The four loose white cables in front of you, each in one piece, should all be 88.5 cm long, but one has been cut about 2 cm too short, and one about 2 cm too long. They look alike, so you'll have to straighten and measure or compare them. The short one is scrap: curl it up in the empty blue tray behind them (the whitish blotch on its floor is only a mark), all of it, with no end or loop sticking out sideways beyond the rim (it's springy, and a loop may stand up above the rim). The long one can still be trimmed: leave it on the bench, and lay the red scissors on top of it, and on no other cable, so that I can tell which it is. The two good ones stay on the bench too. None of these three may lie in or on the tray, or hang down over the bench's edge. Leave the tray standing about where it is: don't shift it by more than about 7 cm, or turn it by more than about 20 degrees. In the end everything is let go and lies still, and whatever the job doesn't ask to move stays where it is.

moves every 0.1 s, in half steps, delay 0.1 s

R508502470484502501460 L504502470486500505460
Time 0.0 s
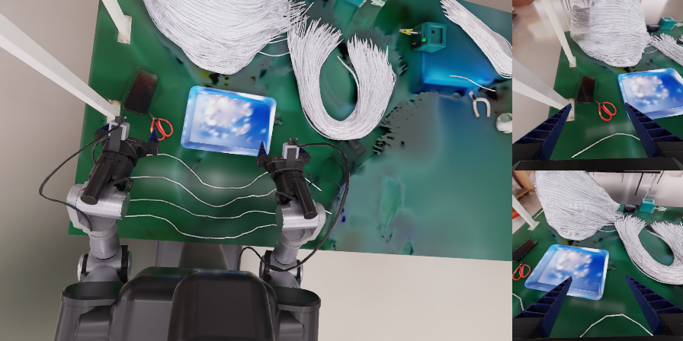C578 R564729284494559581600499508104e566725180 L455730296518558579597500477104e435726191

R516502443470504502460 L506502438471502508460
R514490467484502501460e553486523 L508490462484504505460e458486533
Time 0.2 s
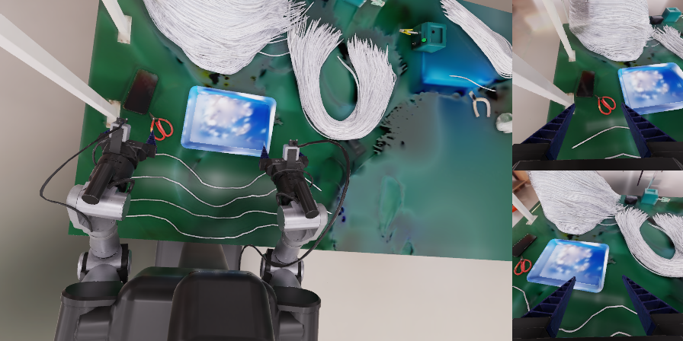C578 R566731278495569573600501506071e569724183 L456732289516568572597501477070e434725193

R512492467484504501460e563480522 L506492462484502507460e449482541
R518500443470504500463 L506500438471504510465
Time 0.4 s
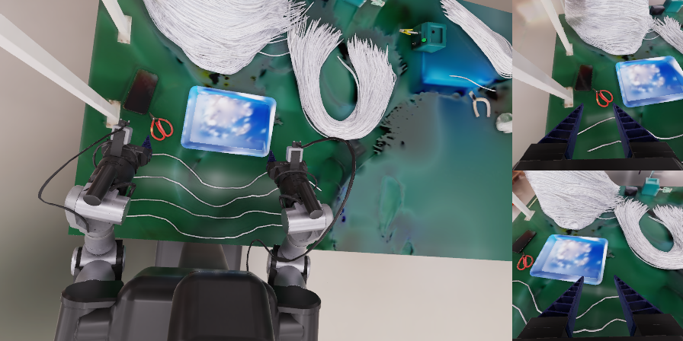C578 R567731274495573568600503504043e577721185 L456732285515573567597501477041e428723198

R510492467482502499479 L510492463484504505482
R520496463480502495493e618426511 L500494462483504509495e366406566
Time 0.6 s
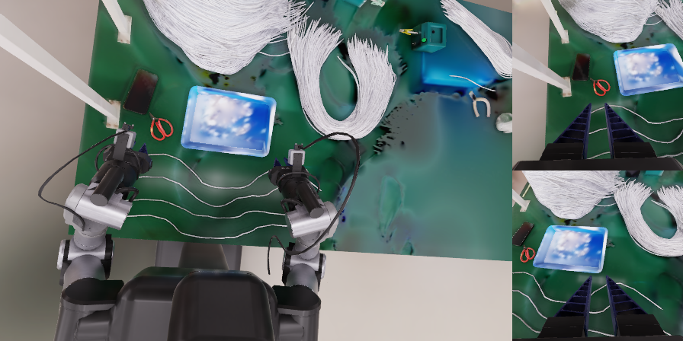C578 R569730269496578562600503503023e588715187 L457731280514577562597502475023e419718203

R512500443470504502500e636396512 L508500436469502510500e338356590
R522496465482502495500 L495500454479504513500e394384570
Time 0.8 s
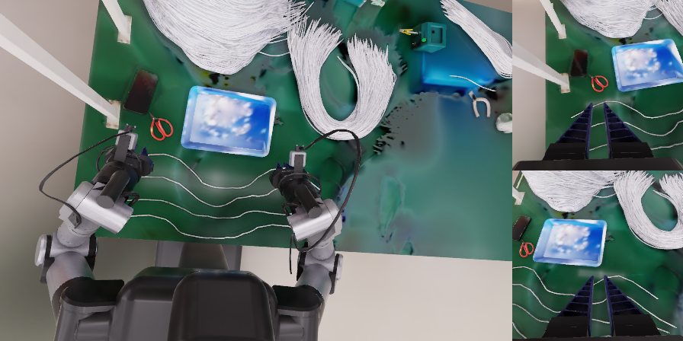C578 R569731263495585553600505500022e599708188 L458731274514584553597499475023e408709210

R514498465482502497500 L497498456479504513500e451412553
R514502443470504500500e561420512 L508502436469504510500
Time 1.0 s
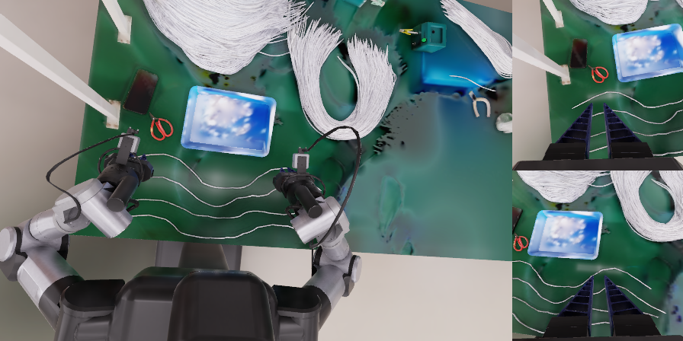C578 R570731260496587549600505500022e605702189 L458731270512587548597501474023e401700215

R518498465480504499500e550430507 L500496466484502507500
R518498465480504499500 L500498462482502507500e488446531
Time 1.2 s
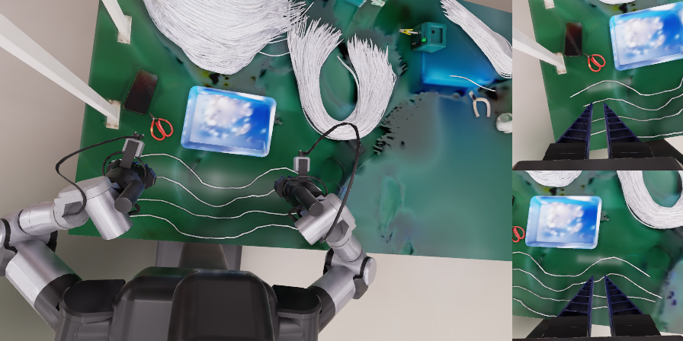C578 R572731254497592539600504498022e611694190 L459731264509592539596502473023e398691221

R516500443470506500500 L506500436469504508500e491430544
R514496467482504499500e530442506 L502496466484502507500
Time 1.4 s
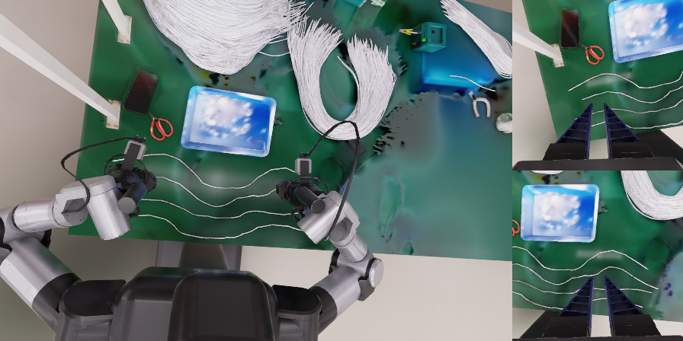C578 R573731248497596528600505495022e614689190 L459731257507596527596501471023e398686225

R514498471484504497500e524450503 L504498470486502505500
R513500459478504499500 L503500456478502507500e507470524
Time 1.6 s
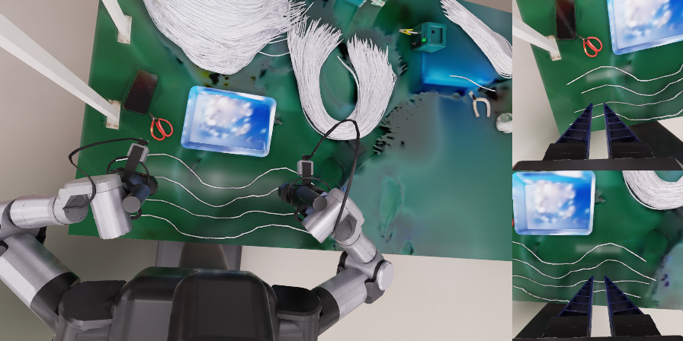C578 R574731245498597523600504494022e616684190 L459731253505597522596502471023e398682228

R514498461478504499500 L504498460480502505500e507466524
R509498481488504497500e514460501 L501498482492500504500
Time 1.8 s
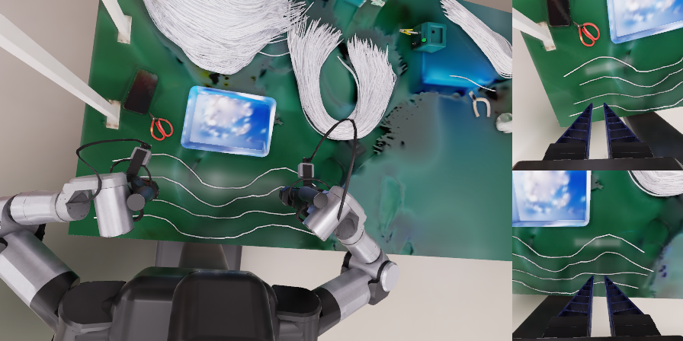C578 R575731240498599514600503492022e618681191 L460731249503599514595501470023e399680230

R509498487492502498500e516454499 L503500484492500504500
R509500479490502499500 L503500476488502503500e501470512
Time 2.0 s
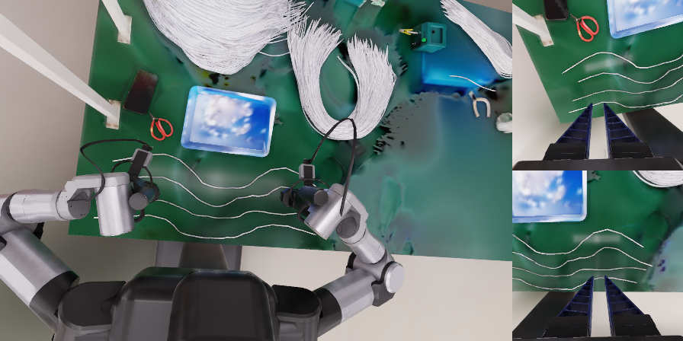C578 R576731238499599512600502491022e619677191 L460731247502599511595501470023e399677231

R507500480490504499500 L503500478490502501500e495460512
R507500484490502497500e510464503 L499500486494500504500
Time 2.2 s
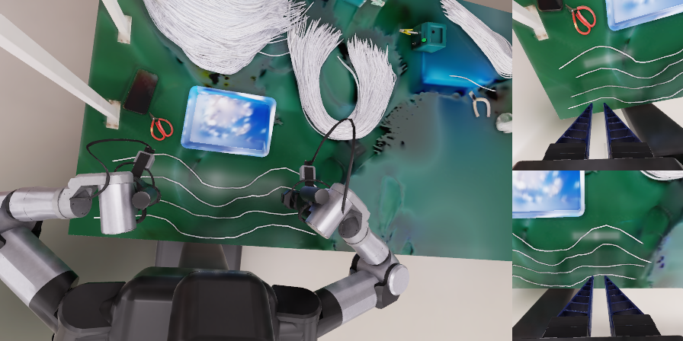C578 R577731236499600508599502490022e620674191 L460731244502600507595501469023e399675232

R505498488492502498500e512452501 L501500488494500502500
R507498490494502498500 L501500490494500502500e498470506
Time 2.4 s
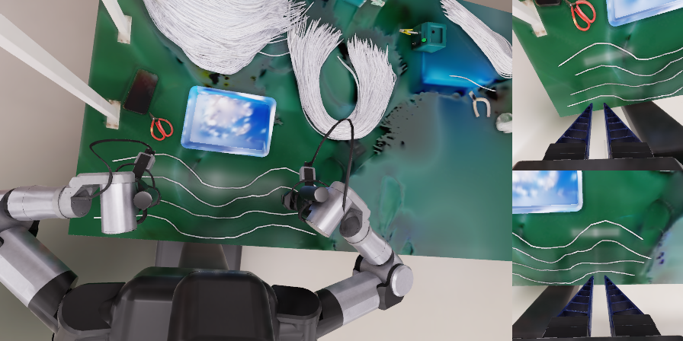C578 R577731234500600505599501489022e621671191 L460731243501600505595501469023e399673233

R505500490 L501500490494500502500e496462508
R505498490496502500500e506466496 L500498492496500502500
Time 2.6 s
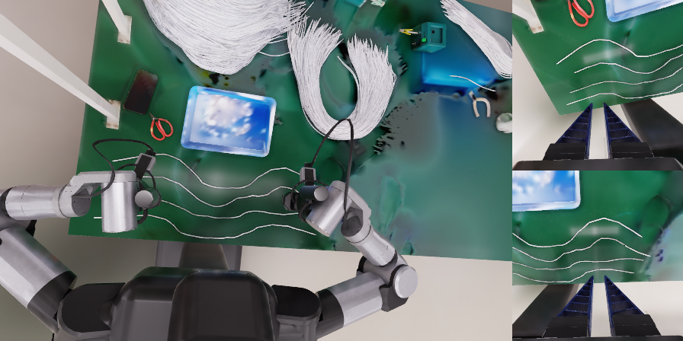C578 R578731234500600503599500489022e621668191 L460731242500600503595500469023e399670233

R505500488494502500500e506458498 L501500490494500502500
R506498496 L500500492
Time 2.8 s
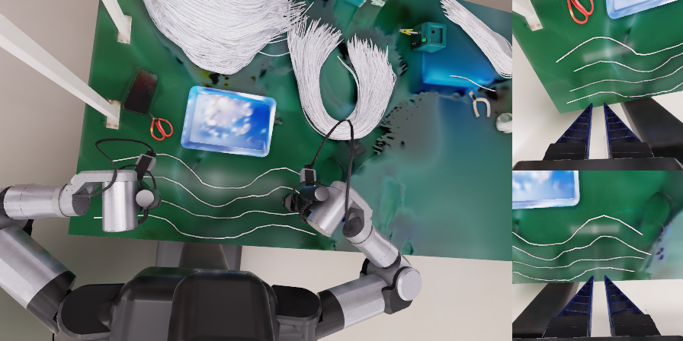C578 R578731232500600501599500488022e622666190 L461731240500600500595500469023e399669234

Le498470504
Le496470502
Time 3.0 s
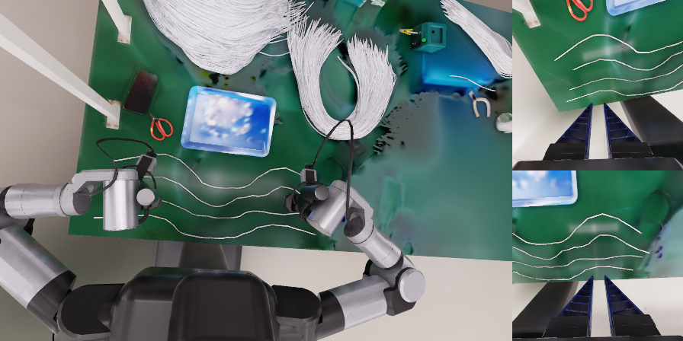C578 R578731232500600500599500488022e622664190 L461731240500600499595500469023e399668234

hold
hold
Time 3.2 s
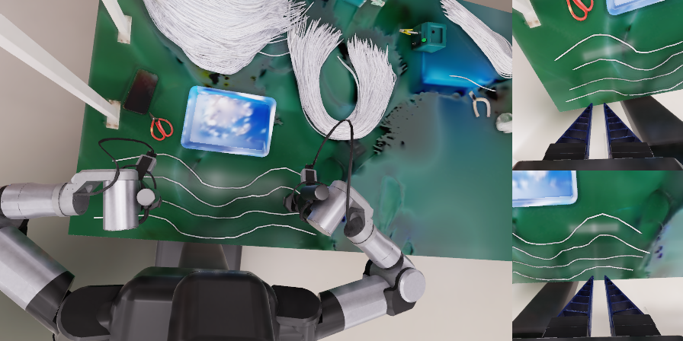C578 R578731232500600501599500488022e622664190 L460731240500600500595500469023e399666234

hold
hold
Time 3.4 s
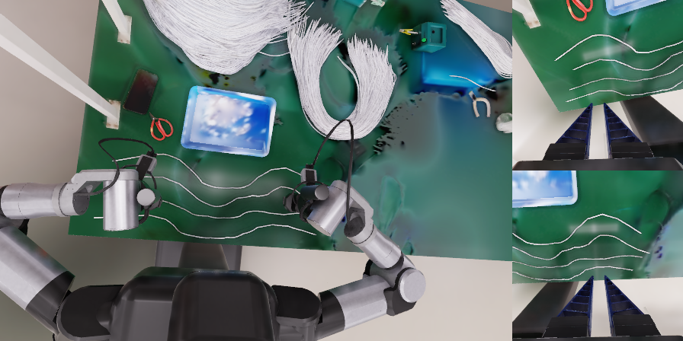C578 R578731232500600501599500488022e622664190 L461731240500600500595500469023e399666234

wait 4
R504514496498484498500 L502512500500512500500
R509526491498468496500 L500526496500524500500
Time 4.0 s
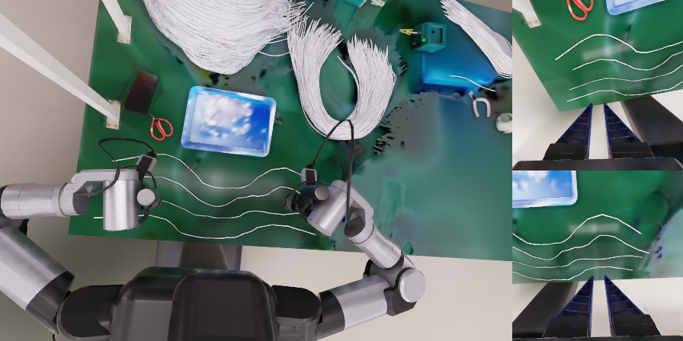C578 R579732232501600501600499493022e622665191 L461732241500600500594501465023e399666234

R507532486498464498500e504486492 L500532492500526502500
R507534482498464498500e505480490 L500532492500526502500e502490504
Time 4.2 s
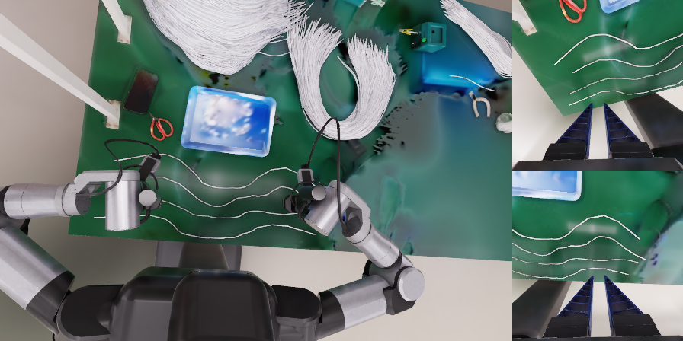C578 R579735231501600501600499507022e622664190 L461735240499600501590501456023e399667234

R513530485498464494500 L498532492498528502500e500484504
R509530485498464496500 L496530496500528502500
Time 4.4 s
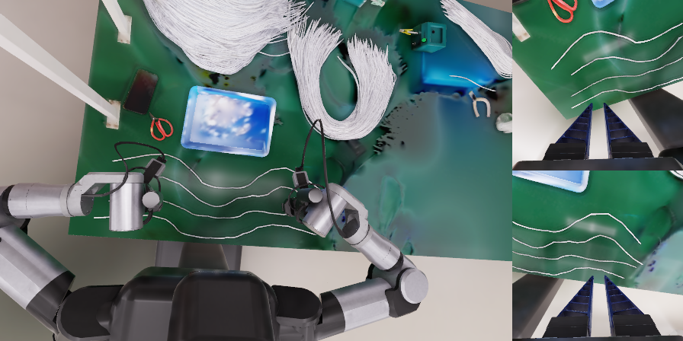C578 R581738230504600501598496520022e622663189 L461738239499600500585501447023e400667235

R507532482496464496500 L498530496500526500500
R509534481496466496500 L500530492498526500500
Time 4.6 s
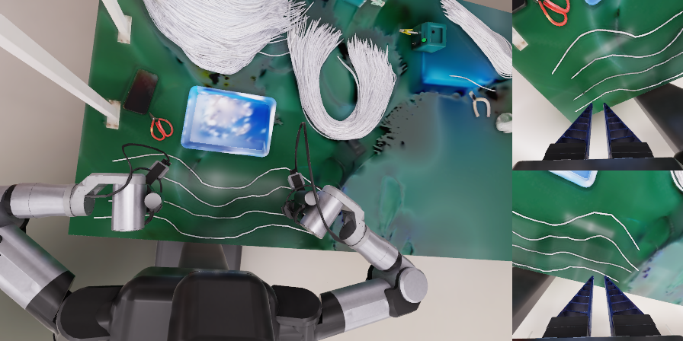C578 R582741229506600502594494533022e622663189 L460741239499600501579502439023e400667235

R507534480496464496500e500500496 L501532490498526502500
R509534481494464496500e500500496 L500532492500526502500
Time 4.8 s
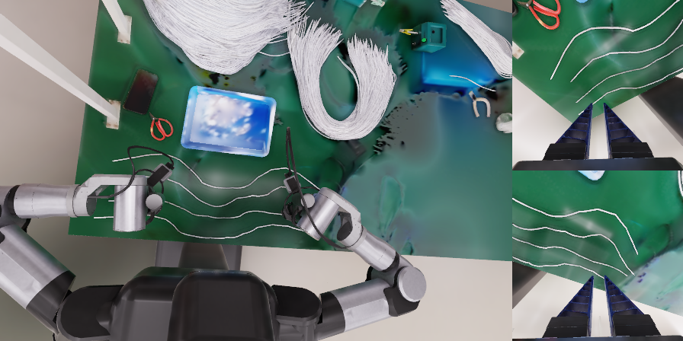C578 R583744228507600501589493545022e623664188 L461744239498600501572502431023e400669235

R509532485496464496500 L498532494498526502500e506504504
R507530488498464496500 L498532492498526502500e506502504
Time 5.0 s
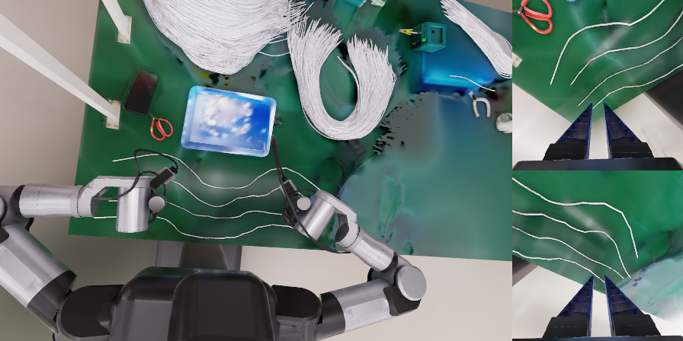C578 R585747227509600502582492557022e623664188 L461748237498600500565501424023e401670235

R507534480494464496500 L498530498500526502500
R505534478494466498500 L500530494498528502500
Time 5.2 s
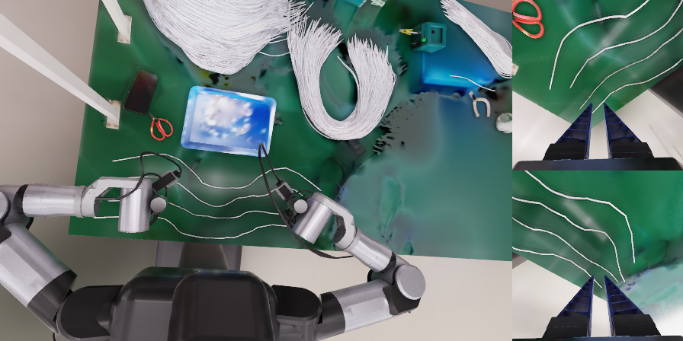C578 R586750226511599502573491568022e623665187 L461751237497600501557502418023e402670236

R505534478494466498500 L498532494498526502500
R509534479492464496500 L498534494498526500500
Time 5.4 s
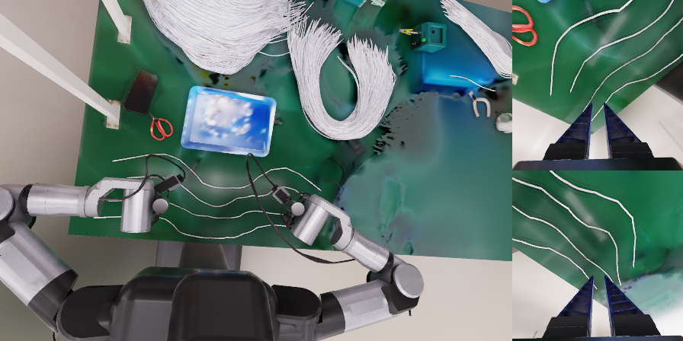C578 R587753225512599502563491577022e623666187 L461754237497600501548502412023e402672236

R507534480492464496500 L498532492498526500500
R507534480492466496500 L498532492498526502500
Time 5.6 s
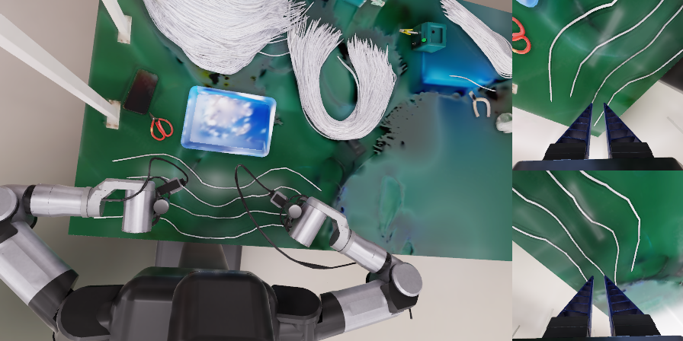C578 R588756224513599502552491585022e622667187 L460757237497600501539502408023e403673236

R507534480492466496500 L498532494498526502500
R507534480492466496500 L498532494500524502500
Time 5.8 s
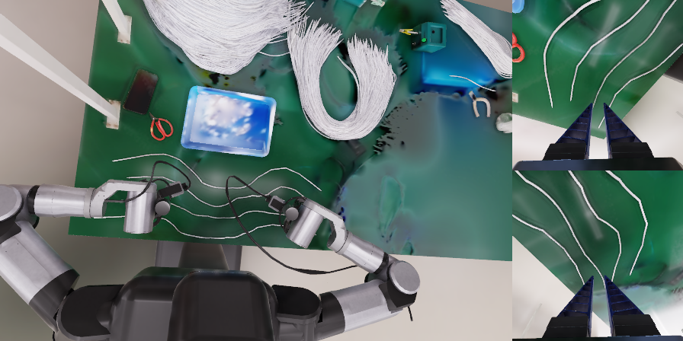C578 R589760223515599502540492591022e622669186 L460760236496600501529502404023e403675236

R507534478492466498500 L498532492500524502500
R507536478492466498500 L498532492498526502500
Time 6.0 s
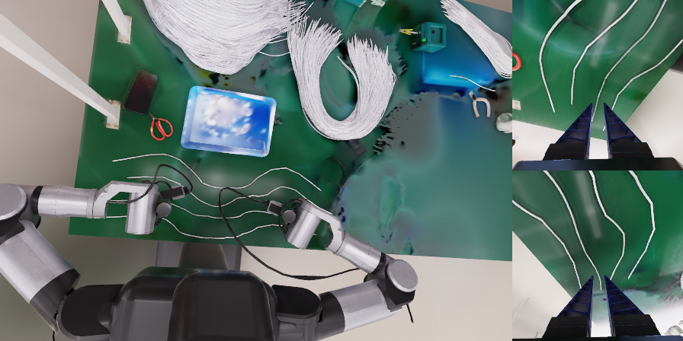C578 R590763222516599502527493596022e622670186 L461763236496600501520502402023e404677236

R509532481492468496500 L498530494498524502500
R505528482492474496500 L498526494498520502500
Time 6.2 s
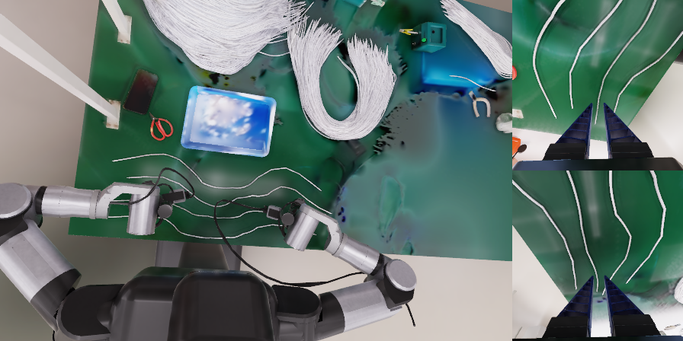C578 R591766221518598502515495599022e622671185 L460766235496600501511502401023e405678236

R503522484494480498500 L498522494498516502500
R501514486496490500500 L498512498498508500500
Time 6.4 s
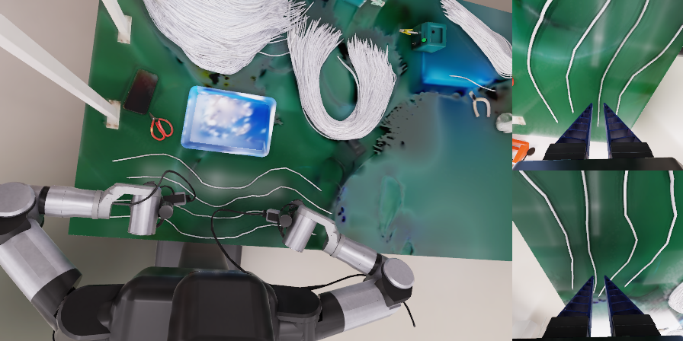C578 R591768220519598502507496600022e622671185 L460768235495600501504501400023e405679236

R503512488496492500500 L500510498498506500500
R505512490496488498500 L498512498500508502500
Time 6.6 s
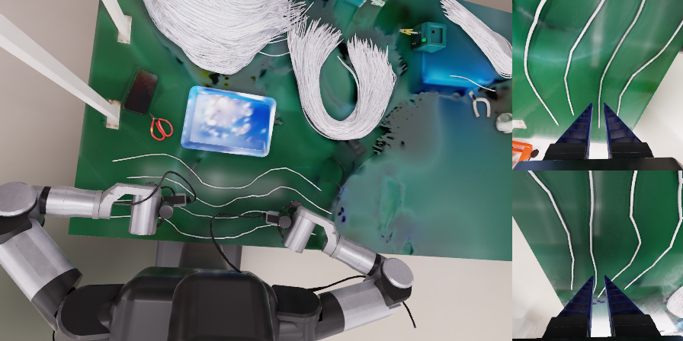C578 R592769220519598502504497600022e622672185 L460769235495600500502501400023e405679236

R505514488496488498500 L500512498500510500500
R501514488496488500500 L498512496500510500500
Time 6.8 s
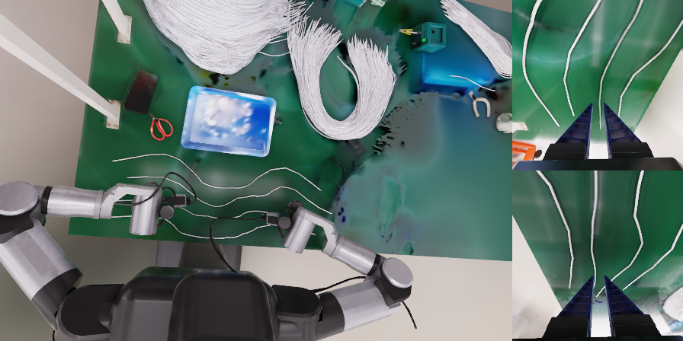C578 R592770219520598502500498600022e622672185 L461770234495600501498501400023e406680236

R501514488496488500500 L498512498500508502500
R503514488496490498500 L498512496498508502500
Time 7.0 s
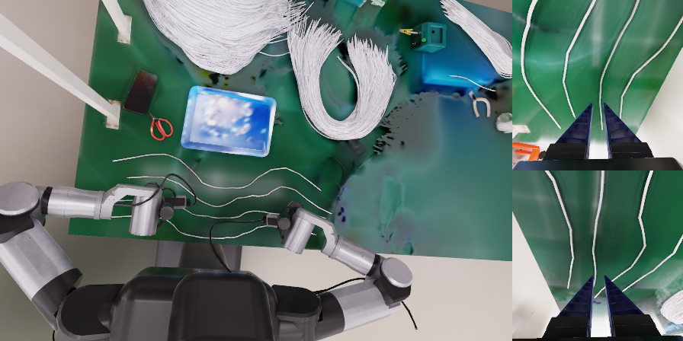C578 R593771219520598503495498600022e622672185 L461771234495600501495501400023e406680236

R501510490496494500500 L498506500
R498504492
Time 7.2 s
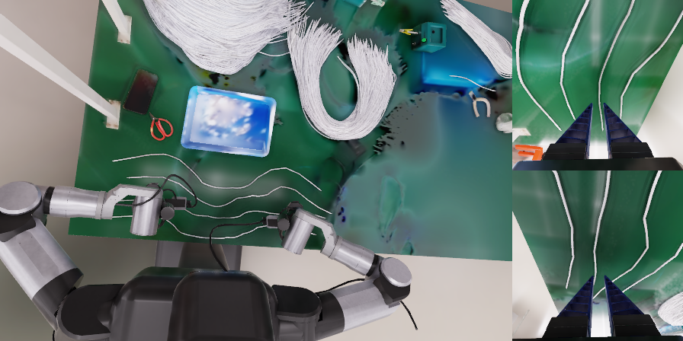C578 R593772219521598502493499600022e622673184 L460772234495600500493500400023e406680236

R498502494
R500502494
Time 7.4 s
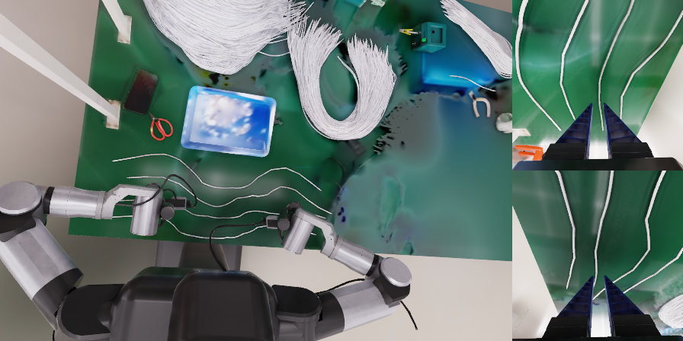C578 R593772218520598502493500600022e622673184 L460772234495600500493500400023e406680236

R500502494
R500502496
hold
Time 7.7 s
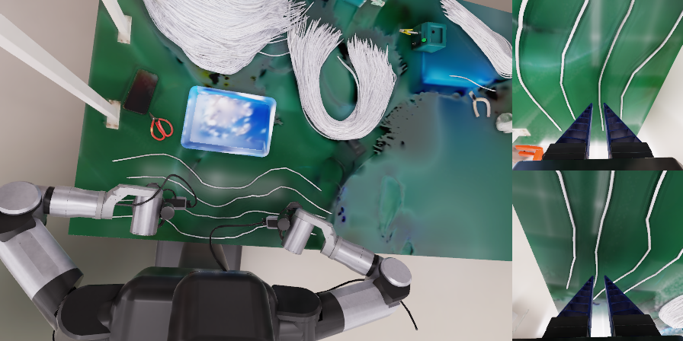C578 R593772218520598501492500600022e622673184 L460772234494600501493500400023e406680236

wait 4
R498518498 L500518498
R498530498 L498530498
